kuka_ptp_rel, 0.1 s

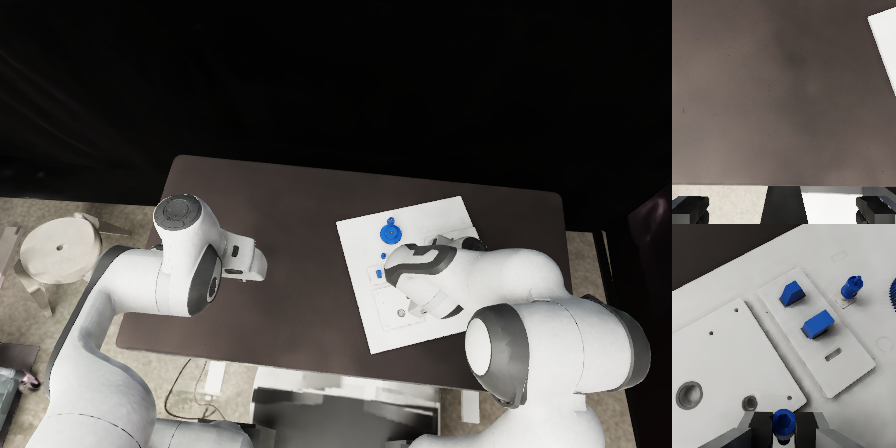R joints -16 19 24 -147 36 168 -60, 441 -187 63, 6 26 -96, 97 -25 0, 11. L joints -1 -38 1 -159 0 121 46, 332 253 310, 1 0 -100, -1 -100 0, 78. Camera 40 1 1189, 44 3 -90, 10 -100 1

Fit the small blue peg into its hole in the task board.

R: PTP_REL {A1 -6.54, A2 1.43, A3 5.86, A4 0.05, A5 6.93, A6 0.13, A7 -7.01}
R: GRIP(0.0)
L: GRIP(78.0)
